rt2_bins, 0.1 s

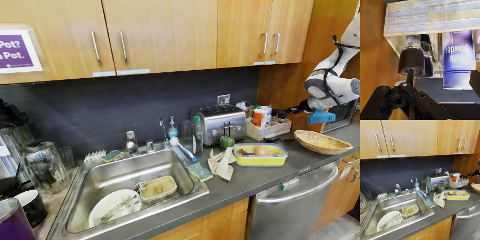R 563 -300 177, 80 -20 -56, 22 97 -2, 76. Camera -17 600 485, 89 -30 -34, -34 -94 -6

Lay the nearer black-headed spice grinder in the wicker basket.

0 129 124 128 129 127 123 32
